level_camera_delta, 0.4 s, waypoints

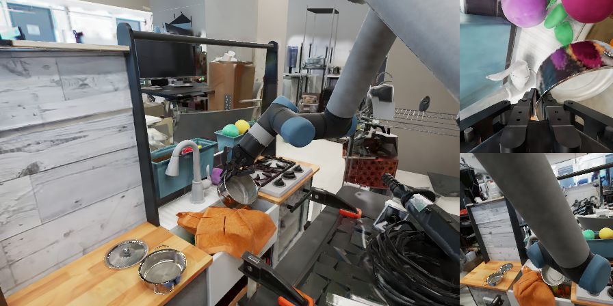R -13 350 760, -64 77 -7, 76 61 -24, 7. Camera 550, 0 34 94, 100 0 0

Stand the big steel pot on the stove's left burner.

R504430502456519461493
